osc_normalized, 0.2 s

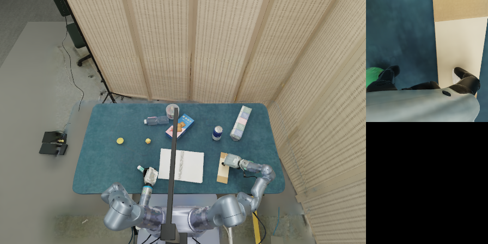R 345 -351 25, -9 -28 -96, 31 91 -29, 88, tips -9 82 128, -23 157 130, -26 79 87, -42 74 79, -59 69 77. L 295 210 12, 35 46 -82, 80 -61 0, 41, tips 3 87 122, 21 125 145, 30 69 105, 44 68 91, 58 62 77. Camera -109 -31 1384, 51 1 -86, 1 -100 0

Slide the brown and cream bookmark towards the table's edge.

[-0.001, -0.003, 0.007, 0.003, 0.000, -0.006, -0.88, 0.000, 0.000, 0.000, 0.000, 0.000, 0.000, 0.000, 0.000, 0.000, 0.000, 0.000, 0.000, 0.000, 0.000, 0.000, 0.000, 0.000, 0.000, 0.000, 0.000, 0.000, 0.10, 0.000, 0.000, 0.000, 0.000, 0.000, 0.000, 0.000, 0.000, 0.000, 0.000, 0.000, 0.000, 0.000, 0.000, 0.000]
